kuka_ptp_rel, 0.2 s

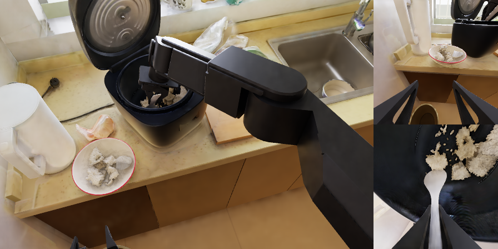R joints -81 -6 88 -29 -112 -43 72, 609 33 173, -6 30 -95, -22 -93 -28, 15. L joints -28 1 10 119 4 -5 -15, 307 253 89, 97 7 -24, 7 -100 0, 70. Camera 113 71 773, 54 -15 -83, -27 -96 0

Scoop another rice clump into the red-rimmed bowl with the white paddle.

R: PTP_REL {A1 0.28, A2 0.42, A3 -0.20, A4 -2.26, A5 0.62, A6 -1.62, A7 -3.22}
R: GRIP(0.0)
L: GRIP(70.4)
